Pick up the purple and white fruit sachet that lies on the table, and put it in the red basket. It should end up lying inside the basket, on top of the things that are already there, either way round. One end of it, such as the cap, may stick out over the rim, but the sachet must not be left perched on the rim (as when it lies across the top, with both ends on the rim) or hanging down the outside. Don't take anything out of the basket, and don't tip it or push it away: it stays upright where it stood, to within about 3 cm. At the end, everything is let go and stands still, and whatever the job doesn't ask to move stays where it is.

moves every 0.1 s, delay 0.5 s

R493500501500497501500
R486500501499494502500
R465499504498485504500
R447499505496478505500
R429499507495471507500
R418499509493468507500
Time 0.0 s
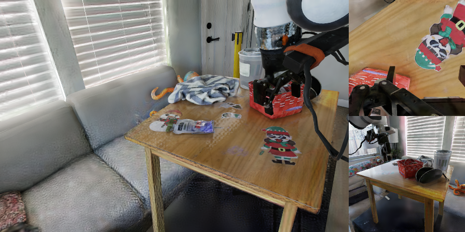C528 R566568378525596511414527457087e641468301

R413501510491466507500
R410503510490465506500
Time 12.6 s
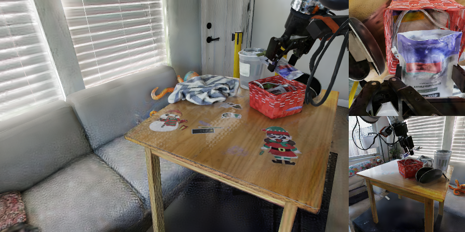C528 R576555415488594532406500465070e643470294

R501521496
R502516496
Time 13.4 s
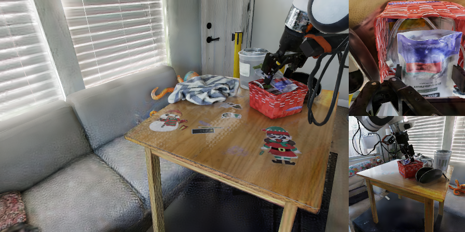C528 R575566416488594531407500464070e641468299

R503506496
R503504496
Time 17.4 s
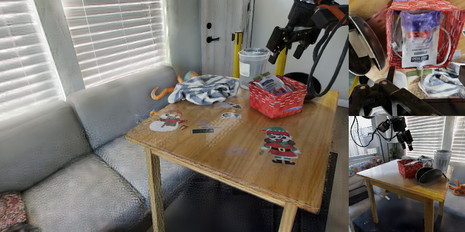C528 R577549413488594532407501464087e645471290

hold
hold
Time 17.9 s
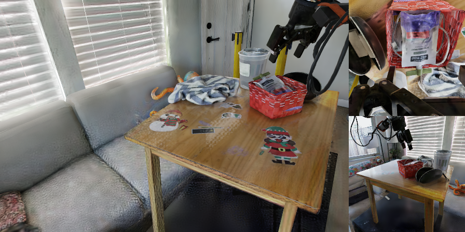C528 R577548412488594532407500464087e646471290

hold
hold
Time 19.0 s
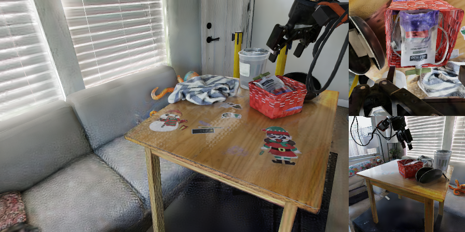C528 R576548412488594532407500464087e646471290

done
